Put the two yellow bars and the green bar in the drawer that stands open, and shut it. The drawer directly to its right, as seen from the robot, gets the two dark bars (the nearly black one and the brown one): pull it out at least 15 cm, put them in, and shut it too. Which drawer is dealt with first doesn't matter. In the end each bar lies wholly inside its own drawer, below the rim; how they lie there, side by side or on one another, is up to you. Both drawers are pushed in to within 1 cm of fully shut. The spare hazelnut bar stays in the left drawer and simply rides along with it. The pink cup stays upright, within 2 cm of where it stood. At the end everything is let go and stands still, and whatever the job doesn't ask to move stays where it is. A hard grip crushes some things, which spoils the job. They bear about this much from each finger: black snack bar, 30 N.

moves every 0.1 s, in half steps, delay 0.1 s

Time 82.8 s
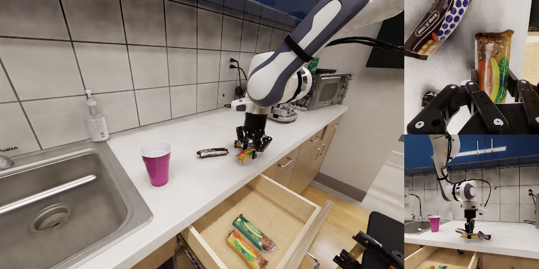C525 R546581385500600501563501423042e596449301

R503442483
R502466481
R502482481
R502490481
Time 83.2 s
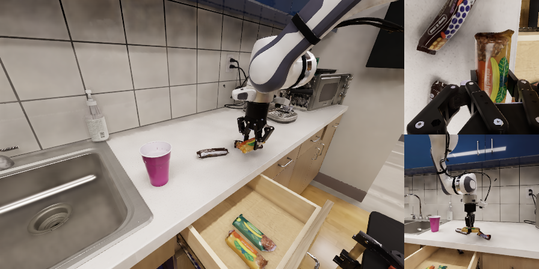C525 R546575385500600501563501423042e598446298

R502490481
R501490484
R499490487
R499492489
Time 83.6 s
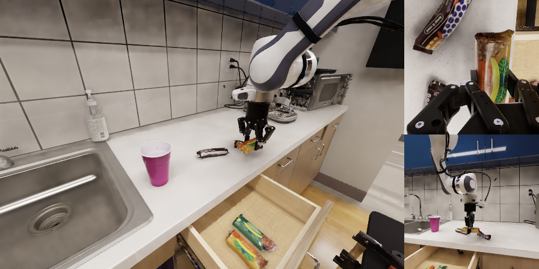C525 R547574384501600500563500423042e598446297

R498496492
R499498494
hold
hold
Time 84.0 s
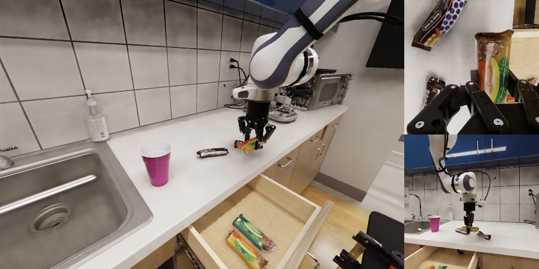C525 R547573383500600499563500422042e598445296

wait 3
R504502489500508500490
R507500477500516500490
R513500452502532499490
R517496432502544499490
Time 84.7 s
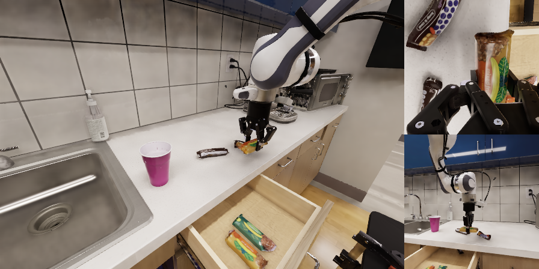C525 R548574380500600498558498419042e599444294

R520494420504552500490
R522492415504556500490
R524492414506558499490
R527492415506558499490
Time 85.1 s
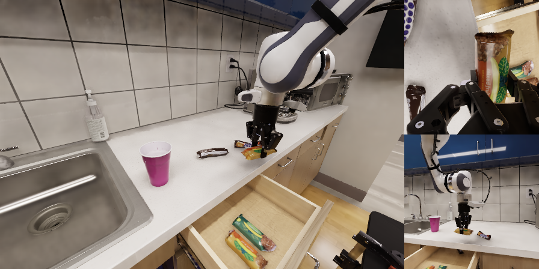C525 R550574368501600497536497407042e601440288

R526494418505558502490
R526498422505558502490
R523506430505560502490
R520512438507560501490
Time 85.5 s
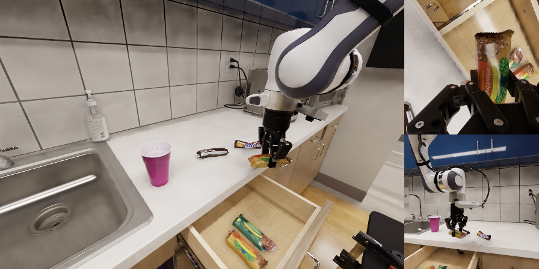C525 R554575355501600497508497400042e605437280

R513524448507558501490
R510532456504558500490
R506542466504558500490
R504550476504558500490
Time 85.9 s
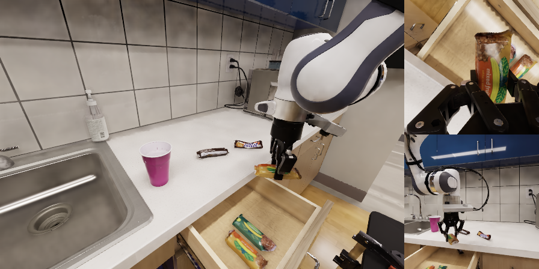C525 R556579347501600498479498402042e606436277

R500562487504558500490
R497576495504558500490
R494590505503556501490
R493598510502556499490
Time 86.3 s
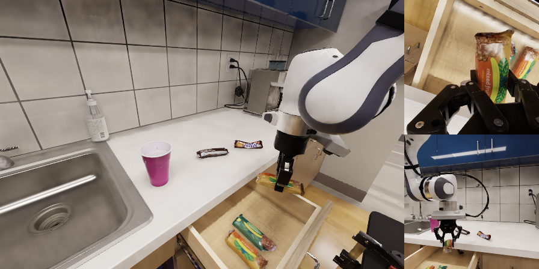C525 R557587343500600499452499412042e603437280

R492604512502556499490
R492606515502558499490
R486608517502546499490
R483612521502534499490
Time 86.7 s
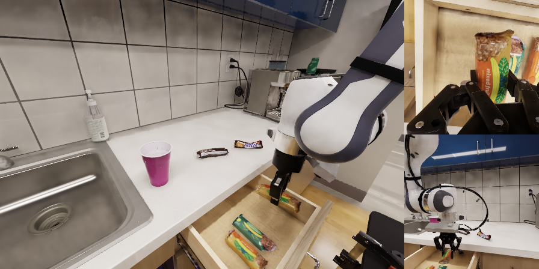C525 R558600342499600499430499428042e597442289

R480604524502524499490
R481598526502514499490
R481588526502508499490
R483576525502506499490
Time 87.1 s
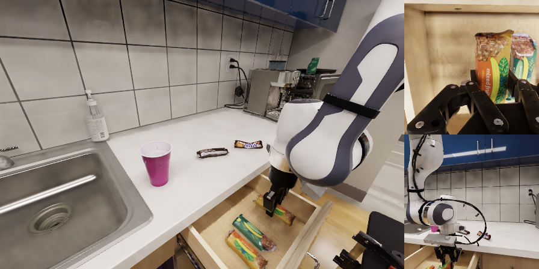C525 R558612343500600499425499434042e590449298

R484564523
R486556522
R485542520
R486538517
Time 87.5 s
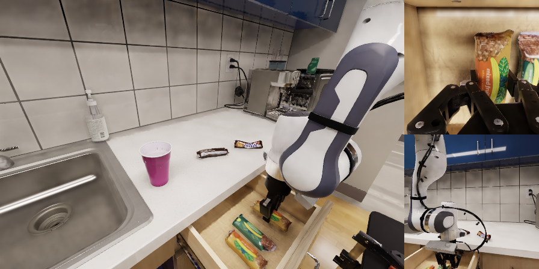C525 R557619344500600498424499435042e587454303

R488536517
R489536514
R489538514
R489534514
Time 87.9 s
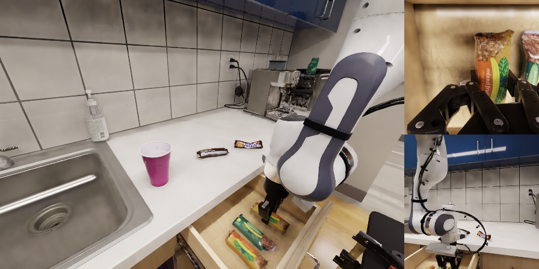C525 R557621344500600498424499435042e585456305

R489530514
R489528514
R489524514504502500514
R489520514504502500514
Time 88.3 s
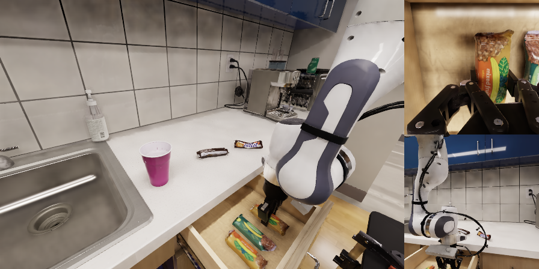C525 R557623344500600498424499435042e585458306

R490518511504502500514
R490518511502502499508
R492518510
R493518510
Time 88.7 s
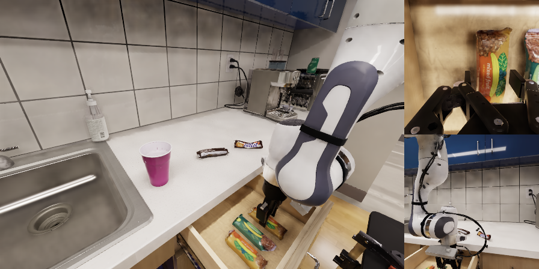C525 R556624345500600499424499435056e584459307

R495514509
R498508505
hold
hold
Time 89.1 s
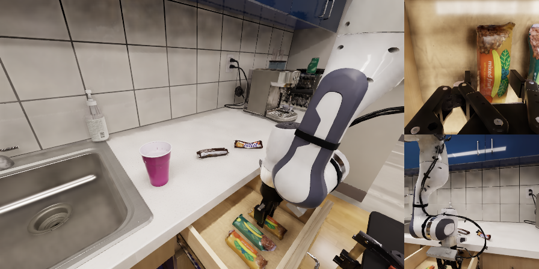C525 R555626346500600499424500436056e582461308

R502496499
R502496499
R502496499
R502496499
R502496499
R502496499
R502496499
R502496499
R502496499
R502496499
R501496497
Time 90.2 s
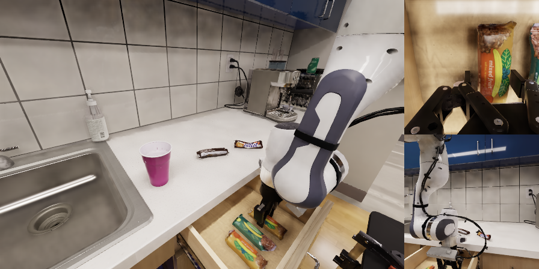C525 R555626346500600500424500435056e582461308

R501496497
R501496497
R501496497
R501496497
R503498497
R503498497
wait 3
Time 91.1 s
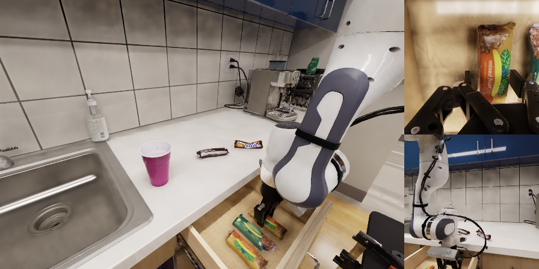C525 R555625346500600500424500435056e583460307

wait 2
R500474500
R500448500
R499404498496500506500
R500366496490500511500
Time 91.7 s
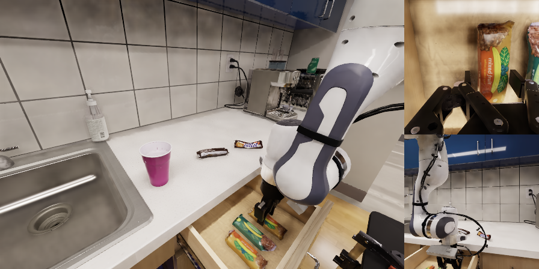C525 R555621347499600500423499436056e587456305

R512344492481500522500
R528332489477500531500
R554364484478498532460
R573400477480496533460
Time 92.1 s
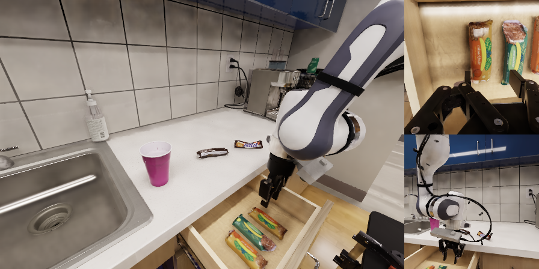C525 R558599347487599490423483439053e601445296

R576434469479496532460
R575462467481496531460
R572480471485496529467
R572488475487498528477
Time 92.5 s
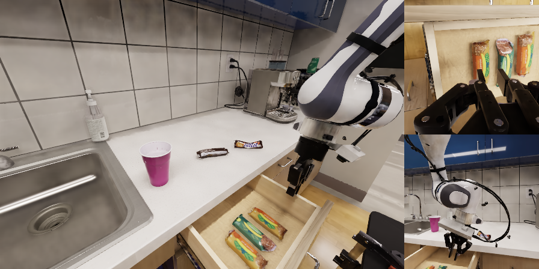C525 R573591343475595479426467441014e611439287

R547492483490498522487
R549492486490498522500
R551492487489498525500
R563492488488500527500
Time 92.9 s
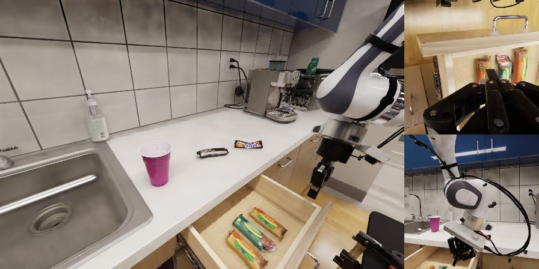C525 R584591339468590472429457443001e616438287

R547492496492500526500
R550496499492500526500
R550500499490500527500
R562504500489500529500
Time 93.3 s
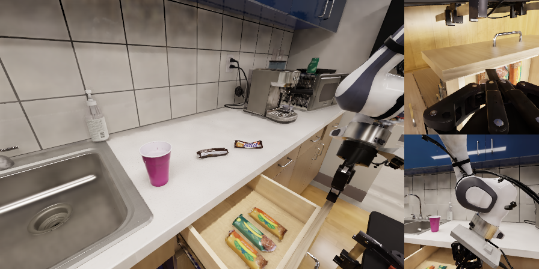C525 R595590335459585467433447447001e620438287

R548506509491498524500
R543534513492498521500
R535560514493496519500
R528570513494496516500
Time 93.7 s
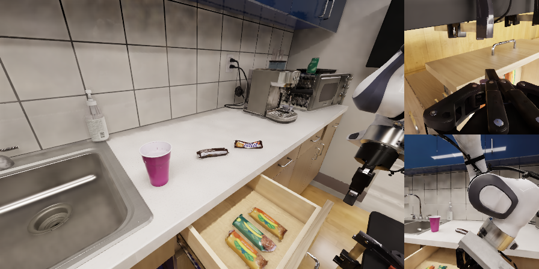C525 R604592333452580464437440451001e625440291

R517588517497496512500
R507602521499496512500
R500602524502496508500
R492608530503496507500
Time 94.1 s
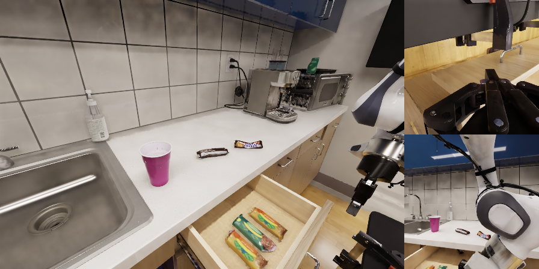C525 R607602332449577461439436452001e629446301

R487612535503498507500
R477590546505500506500
R464568556505500506500
R454546563508504507500
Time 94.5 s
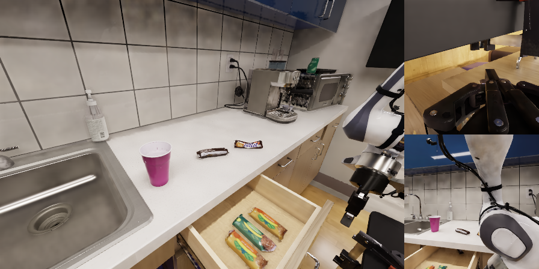C525 R607613333450576460440436452001e632453311

R450530567510506508500
R445524572513510509500
R441522573514512511500
R432524582517514514500
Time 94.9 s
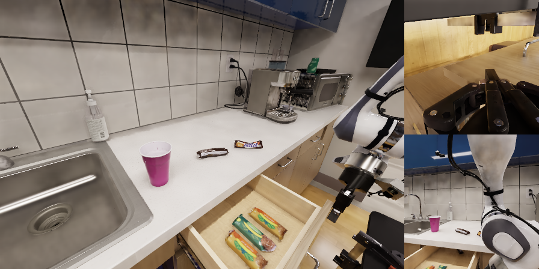C525 R602614339447576463441436452001e632456314

R419524597521518517500
R429524588518516516500
R424524593523520520500
R424526597527526525500
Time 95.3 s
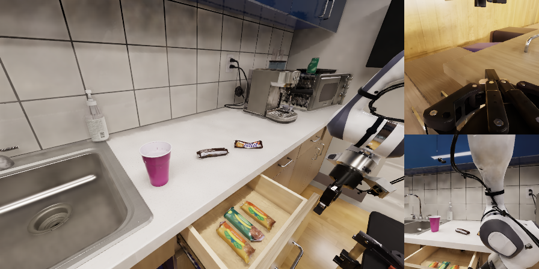C525 R594615348441576472440436451001e633458315

R417526602533532529500
R415526608534536531500
R432526587526528523500
R433526588526528523500
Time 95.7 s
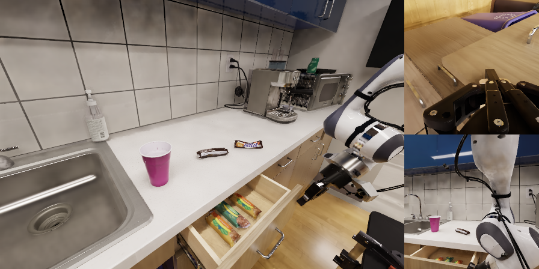C525 R585615358429570492441435451001e637462318

R430526592529530524500
R439524581524524520500
R435524588525526521500
R429524595527528520500
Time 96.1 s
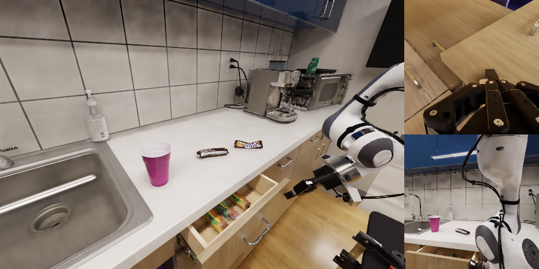C525 R578616366423563507442435451001e642467320

R435524588524526518500
R437524587523524516500
R440524581520522515500
R447524575519522513500
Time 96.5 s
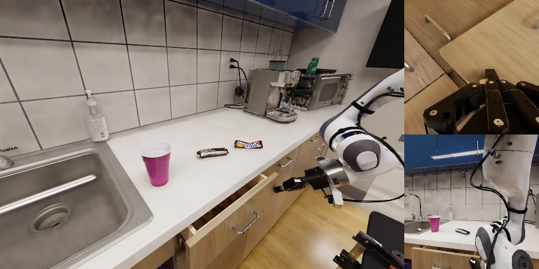C525 R571616374420556521442435450001e646473323

R456524562516518510500
R463522557511516510500
R466520551510512507500
R472516544507510506500
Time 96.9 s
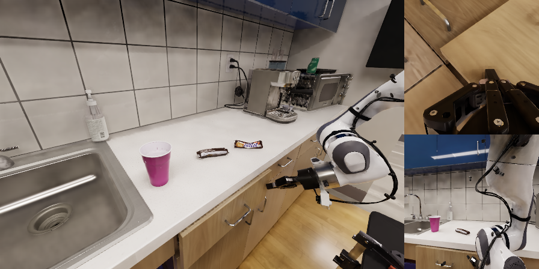C525 R567618379419552528442435450001e647478326

R471514542506508504500
R471514542506508504500
R473514541505508502500
R471514542503508503500
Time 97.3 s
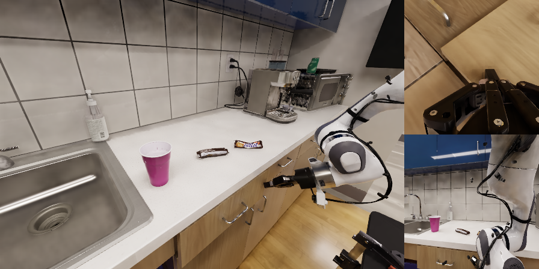C525 R565618381418550529443435450001e647480326

R469514543503506503500
R468516541503506501500
R471516538503506501500
R473516532503506501500
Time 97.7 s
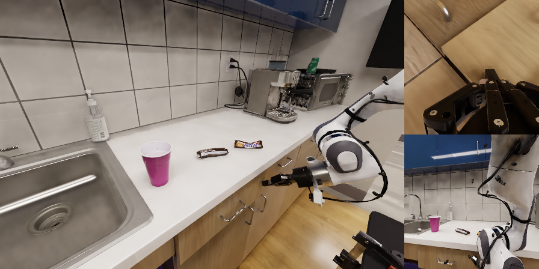C525 R564617383418550529443435449001e647481327

R478516528501508502500
R479516525500508500500
R480516524500508500500
R480516524500506500500
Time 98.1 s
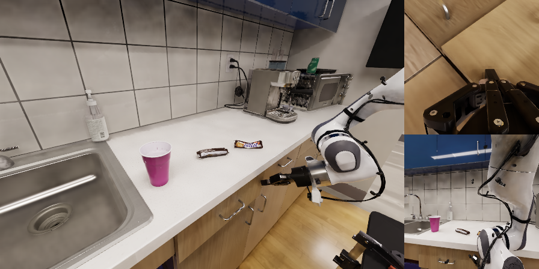C525 R563617384418549530443435450001e646481328

R481516522
R488516517
R493512508
R500508500
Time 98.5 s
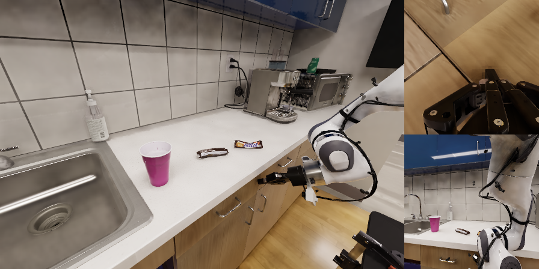C525 R561619387419549531442435451001e645483329

hold
hold
R503496501
R503494501
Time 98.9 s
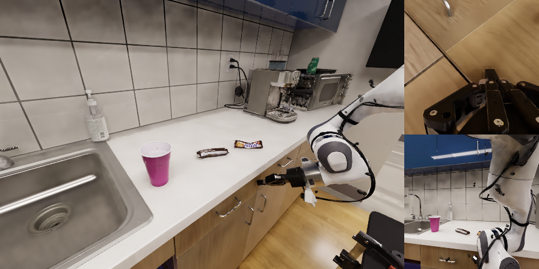C525 R561620387419549532441435451001e646484329

R503494501
R503494501
R503494501
R503496501
R503494501
R503496501
R523494487495506504500
R543492474490514507500
R569488464482522513500
R588488448474526516500
R584486443474524516500
R588484457472526520535
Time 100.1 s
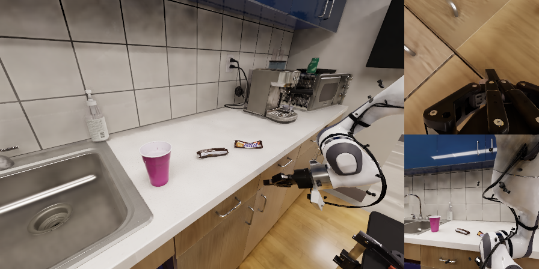C525 R572620386421548538440429463001e651483326

R586480471468526521535
R569482477473520517532
R565480492473518517523
R561480503471518518513
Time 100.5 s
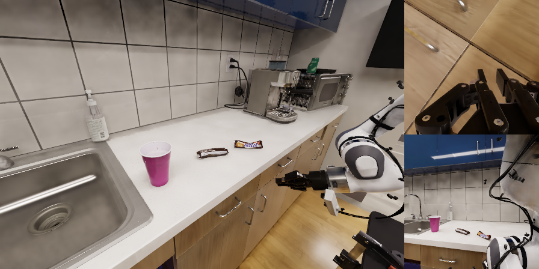C525 R584618388423546545442421480031e656481322

R561482512471516518500
R566484522471518518500
R567488531471518518500
R566490533472520520500
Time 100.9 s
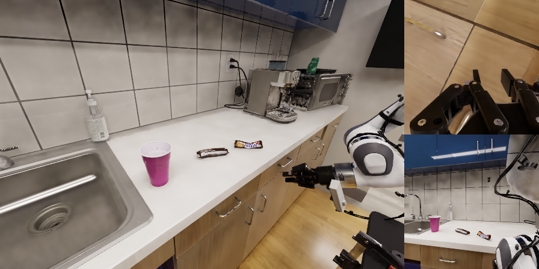C525 R594616395425545548447415497035e658479321

R567492535472520520500
R568494537472520520500
R568496537472520520500
R564496534472518520500
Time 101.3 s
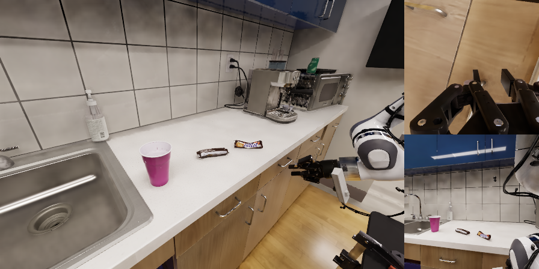C525 R605613405428545553454412513035e658479320

R556500527473516517500
R546502518476512515500
R536506510480510514500
R528510503482506513500
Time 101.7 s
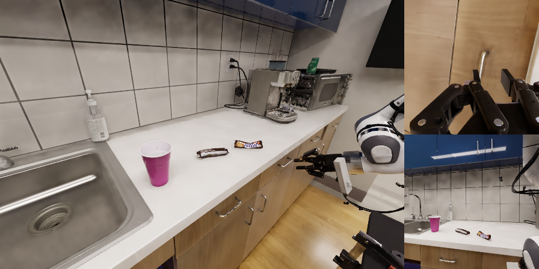C525 R614611413431545557462411524035e659479320

R516514492485502509500
R513516490485500509500
R508518488486500509500
R508518488486500509500
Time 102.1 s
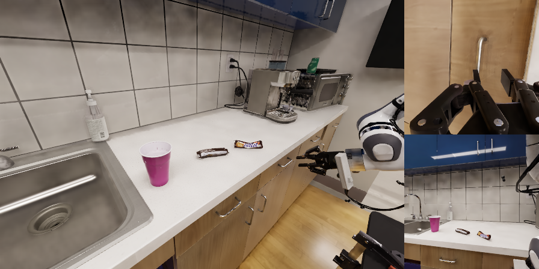C525 R617610416432545558466411529035e659480320

R508520488485500507500
R508522488485500507500
R508522488487500506500
R504522485487498506500
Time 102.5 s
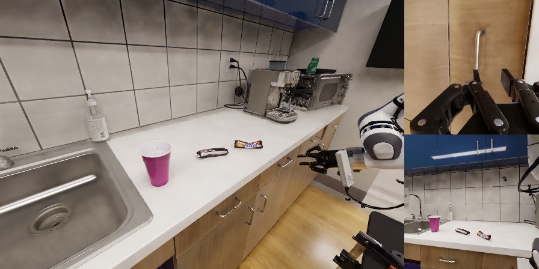C525 R619609417433545559469411532035e659480320

R501524482489496505500
R496526478491496504500
R495526476491494504500
R495526476491494504500
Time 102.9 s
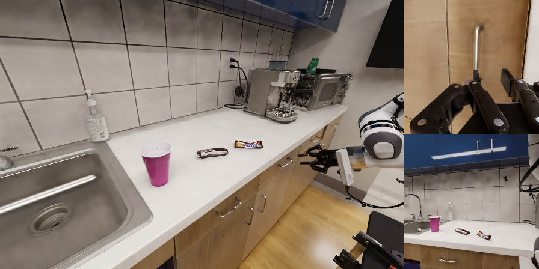C525 R620609418433545559469411533035e659480320

R494526477491494504500
R495522480493496503500
R496514486
R497506495
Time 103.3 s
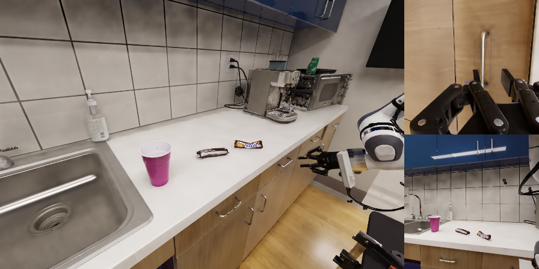C525 R619612415431546556470412536035e659481321

hold
hold
hold
hold
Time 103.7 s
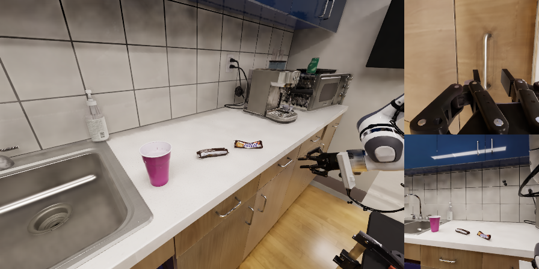C525 R619612415431546555470412536035e659482321

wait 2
R485508509
R468518521
R451530536
R442540547
R449544548
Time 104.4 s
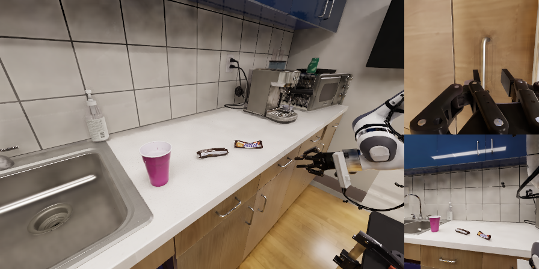C525 R613614418429546553469411535035e657484323

R460542547499508498500
R477532537499508498500
R492522530499510498500
R501514522500510500465
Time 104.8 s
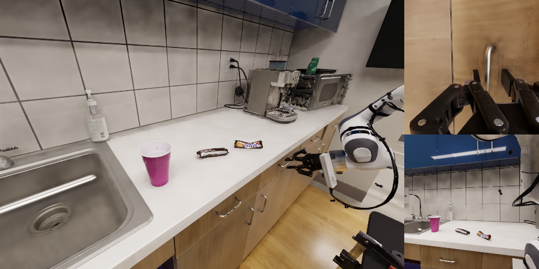C525 R607619422428546552469412535035e654488327

R506508517500510500465
R506506513500508500469
R505504511500508500478
R505504511500508500488
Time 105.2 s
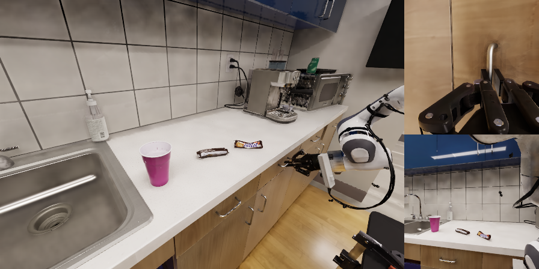C525 R607620422429546553469412535008e653490328

R503500512500508500492
R503500512500508500492
R503500512500508500492
R503500512500508500492
R503500512500508500492
R503500512500508500492
R503500512500508500492
R513500500500508500492
R524498489500508500492
R539498471498508496492
R554496455496508495492
R572498431491506491492
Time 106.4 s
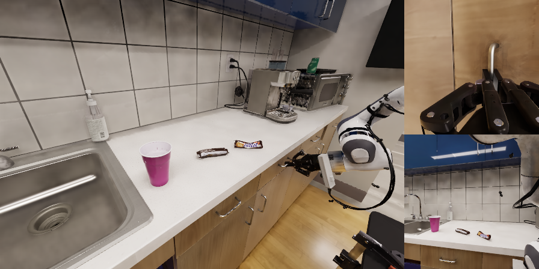C525 R608620422429546553469412536008e654489327

R588498413488506488492
R587498416489504485492
R592498409486504484492
R595498405485502483492
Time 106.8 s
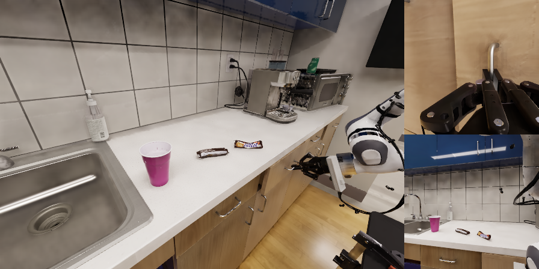C525 R615620414431550552468414540008e655484324

R586498414485502483492
R590498410485502483492
R593498406484502481492
R586498414485502483492
